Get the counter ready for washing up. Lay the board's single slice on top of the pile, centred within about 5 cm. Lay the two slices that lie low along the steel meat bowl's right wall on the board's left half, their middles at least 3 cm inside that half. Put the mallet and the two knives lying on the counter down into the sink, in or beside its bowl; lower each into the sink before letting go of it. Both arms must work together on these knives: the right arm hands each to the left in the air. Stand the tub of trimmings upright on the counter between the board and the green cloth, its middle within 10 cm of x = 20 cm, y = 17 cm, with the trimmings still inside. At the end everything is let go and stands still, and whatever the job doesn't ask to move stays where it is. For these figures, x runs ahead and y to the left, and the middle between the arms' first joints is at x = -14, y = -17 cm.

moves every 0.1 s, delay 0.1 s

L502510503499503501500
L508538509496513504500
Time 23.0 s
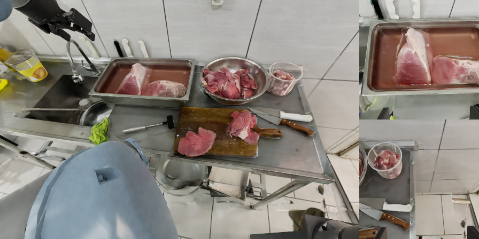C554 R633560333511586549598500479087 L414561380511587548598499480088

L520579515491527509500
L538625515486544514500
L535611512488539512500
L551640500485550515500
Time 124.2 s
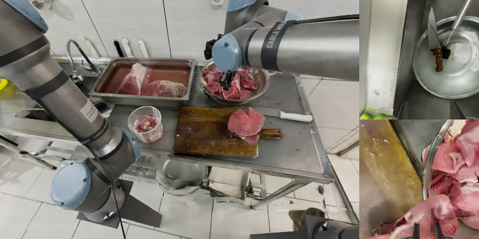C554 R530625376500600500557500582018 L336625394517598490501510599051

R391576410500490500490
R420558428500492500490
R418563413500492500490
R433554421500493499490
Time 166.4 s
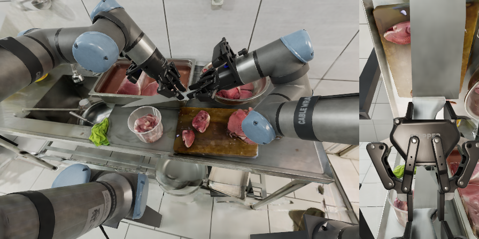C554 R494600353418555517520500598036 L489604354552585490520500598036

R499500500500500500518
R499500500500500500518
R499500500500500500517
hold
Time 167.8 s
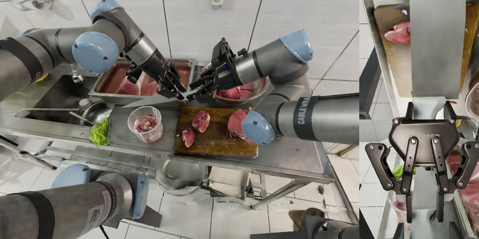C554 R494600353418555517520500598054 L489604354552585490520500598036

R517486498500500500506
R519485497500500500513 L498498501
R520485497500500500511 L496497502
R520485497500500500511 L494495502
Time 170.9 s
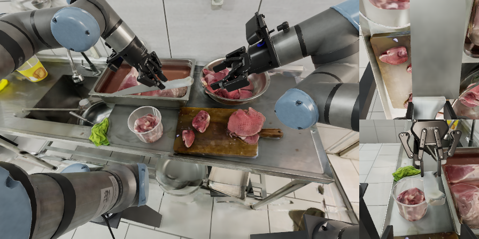C554 R512585351418554517520500598076 L470600367547588494519497598036

L401519565507498513490
L360526573506498517490
L388520553504498513490
L344527556503498518490
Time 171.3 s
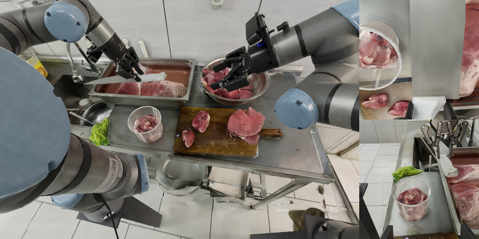C554 R511585351418554517520500598076 L443605385536593501518493598036

L376521539502498514490
L334528535501498518490
L370522523500499514490
L334528513498498516490
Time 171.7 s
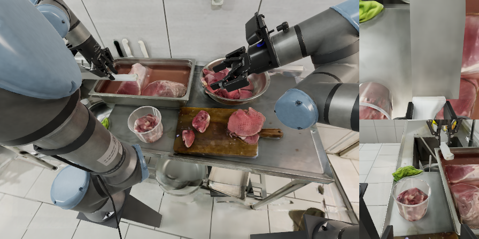C554 R511585351418554517520500598076 L410610397524597503517493598036

L373521506497499512490
L346526493495499514490
L384520491496499510490
L369522480494499511490
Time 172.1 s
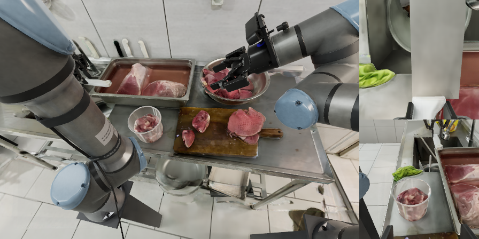C554 R511585351418554517520500598076 L375616399512599502516496599036

L373522473494499511490
L401517476495499508490
L420514478495499506490
L450509485497499504490
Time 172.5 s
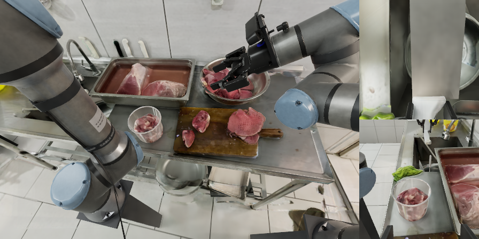C554 R511585351418554517520500598076 L346621395504600497516502599036

L470506491498500502490
L484504495
L492502498
L496501499
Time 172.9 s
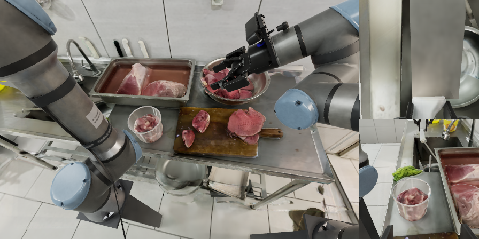C554 R511585351418554517520500598076 L337623392501600495515505599036

L498501499
hold
hold
hold
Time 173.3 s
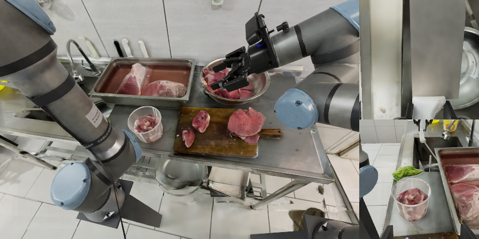C554 R511585351418554517520500598076 L336623392501600495516505599036

hold
L500506502
L496521506500499501490
L493545512499497502490
L490572518499496503490
L490599521498495504490
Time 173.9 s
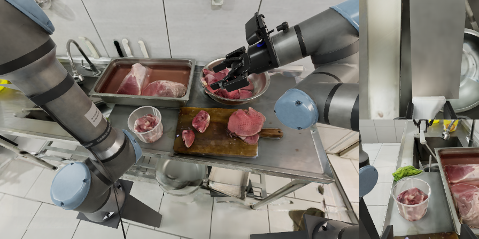C554 R511585351418554517520500598076 L335627393500600495515505599036

L493621521498494504490
L497600516498495503490
L502609512498495504490
L509615506498494504490
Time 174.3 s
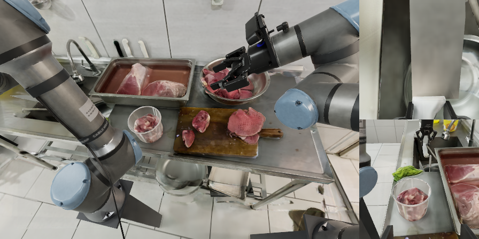C554 R511585351418554517520500598076 L333652398497600493510507599036

L515624501498494505490
L521625495498494505490
L524616490499494505490
L525598488499495504490
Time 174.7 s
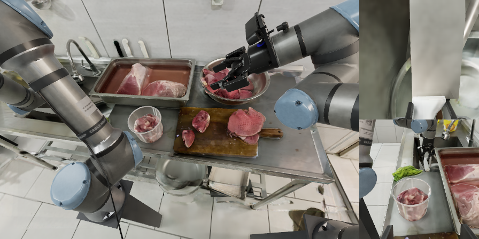C554 R511585351418554517520500598076 L335680399494599492505509599036

L521572488499496503490
L515547491500497502490
L510527494
L506514497
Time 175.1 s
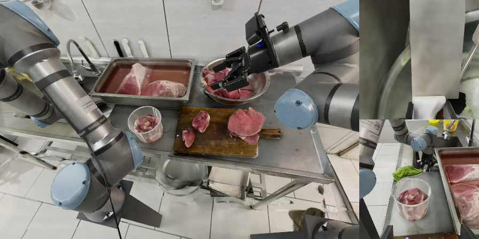C554 R511585351418554517520500598076 L340700396491599491501509600036

L504506499
L502503499
hold
hold
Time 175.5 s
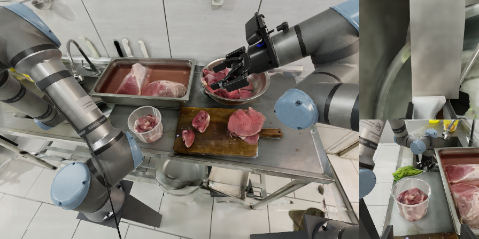C554 R511585351418554517520500598076 L341702396491599491500509600036

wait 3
L500500501
L500502501
L500505501
L500508501
L499511501
L499513501
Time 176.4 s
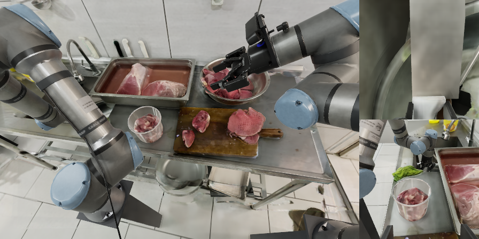C554 R511585351418554517520500598076 L341703395491599491500509600036

L499513501
L499512501
L499510501
L499507501
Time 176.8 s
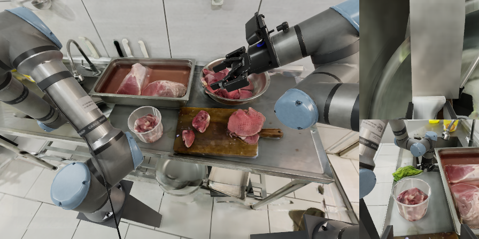C554 R511585351418554517520500598076 L341706395491599491500509600036

L499504501500500500518
L499502501500500500518
L499501501500500500518
L499501501500500500518
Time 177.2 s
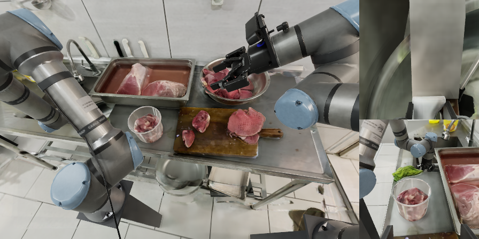C554 R511585351418554517520500598076 L341707395491599491500509600037

L500501500500500500517
hold
hold
hold
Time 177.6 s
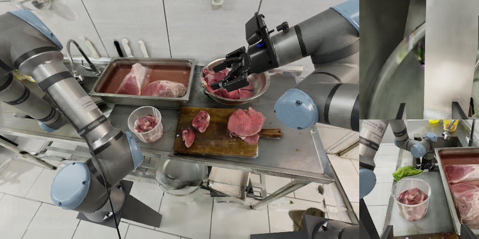C554 R511585351418554517520500598076 L341708396491599491500509600054

hold
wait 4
L499490500
L497481500
L494464500
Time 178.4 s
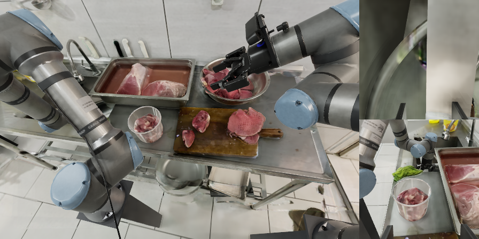C554 R511585351418554517520500598076 L341707395491599491500509600054

L492449500
L491437500
L491428499
L492421498
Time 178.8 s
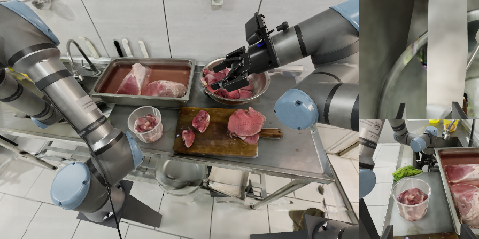C554 R511585351418554517520500598076 L339697396491599491500509600054

L493416498
L493412498
L493410497
L493409497
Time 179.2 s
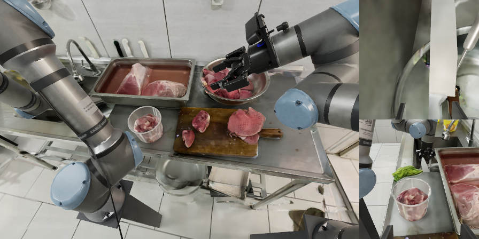C554 R511585351418554517520500598076 L338678395491599491500509600054

L494409497
L494409497
L494409497
L494409496
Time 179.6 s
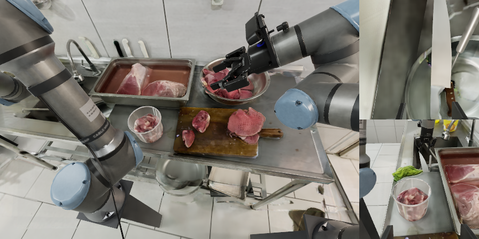C554 R511585351418554517520500598076 L337656395491599491500509600054

L495430497
L495430497
L496439497
L496443498
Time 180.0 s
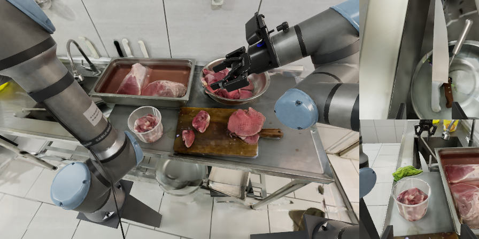C554 R511585351418554517520500598076 L336638394491599491500509600054

L497457498
L498471499
L498483499
L499491500
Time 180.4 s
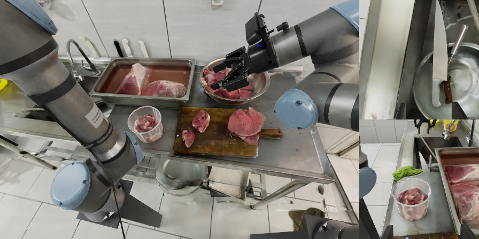C554 R511585351418554517520500598076 L335627393491599491500509600054

L499495500
L499497500
hold
hold
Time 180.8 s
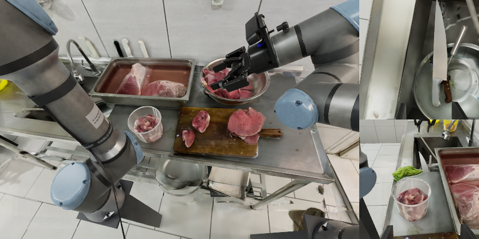C554 R511585351418554517520500598076 L335625393491599491500509600054

hold
hold
hold
hold
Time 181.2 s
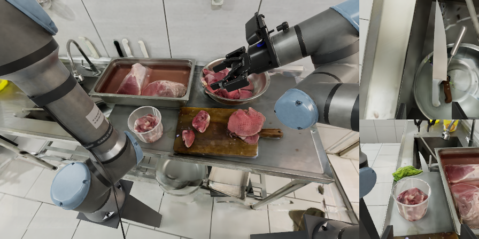C554 R511585351418554517520500598076 L335625393491599491500509600054

hold
hold
hold
hold
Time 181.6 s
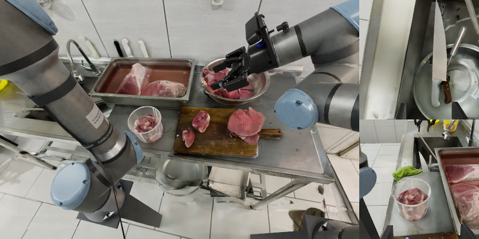C554 R511585351418554517520500598076 L335625393491599491500509600054

hold
hold
hold
hold
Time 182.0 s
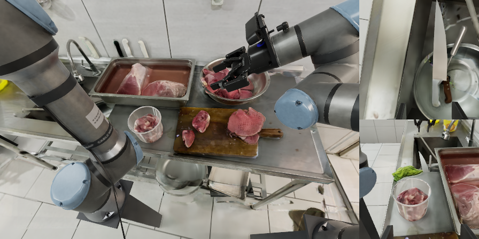C554 R511585351418554517520500598076 L335625393491599491500509600054

done
